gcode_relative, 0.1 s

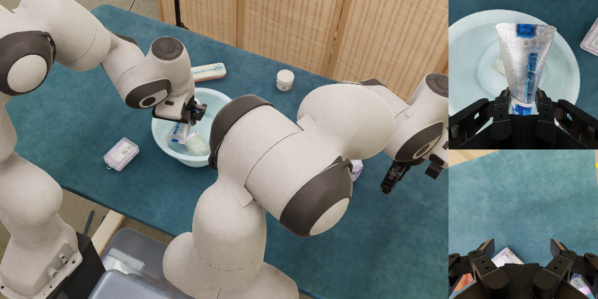R 441 -481 204, 0 0 -100, -97 26 0, 85. L 446 87 117, 18 2 -98, -20 98 -1, 35. Camera -314 -382 1256, 51 24 -82, 42 -91 0

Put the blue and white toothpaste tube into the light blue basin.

T2 G91 G1 X0.2 Y0.2 Z-5.6 A-0.1 B0.0 C-0.2 S0.0
